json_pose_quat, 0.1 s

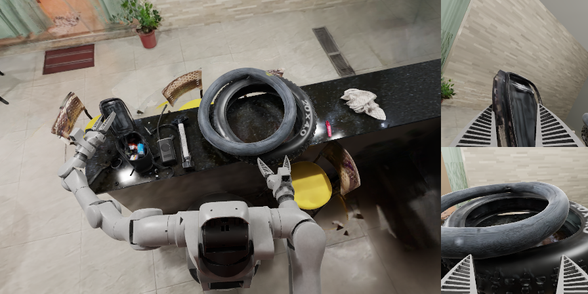R 349 -251 147, 92 2 -39, 2 -100 0, 119. L 635 542 168, 92 -39 1, -36 -83 43, 59. Camera -130 14 1231, 46 -2 -89, -6 -100 -1
{"right": {"position": [0.349, -0.251, 0.147], "rotation": [0.006, -0.834, -0.007, -0.552], "gripper": 0.119}, "left": {"position": [0.635, 0.542, 0.168], "rotation": [0.290, 0.705, 0.013, 0.648], "gripper": 0.059}}

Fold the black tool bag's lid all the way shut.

{"right": {"gripper": 0.118}, "left": {"position": [0.608, 0.533, 0.189], "rotation": [0.261, 0.720, -0.071, 0.639], "gripper": 0.060}}
